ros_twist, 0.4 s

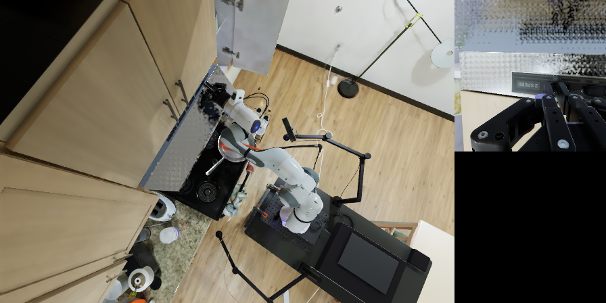R 807 -212 933, 96 -22 -17, 22 98 0, 13. Camera 377 250 1961, 14 -22 -97, -83 -55 0

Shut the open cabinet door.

twist: {linear: {x: -0.068, y: 0.013, z: 0.012}, angular: {x: 0.00, y: 0.00, z: 0.00}}
gripper: {position: 0.071}
